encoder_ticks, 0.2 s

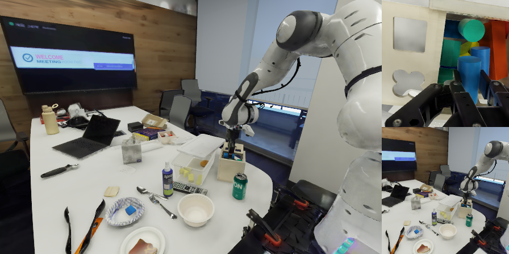R joints -32 42 7 -112 -9 153 -60, 547 -246 130, 0 2 -100, -65 76 1, 27. Camera 43 505 609, 71 -62 -34, -65 -76 3
1681,2524,2128,769,1942,3789,1363,27

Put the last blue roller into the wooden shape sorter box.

1695,2539,2119,778,1935,3797,1377,0
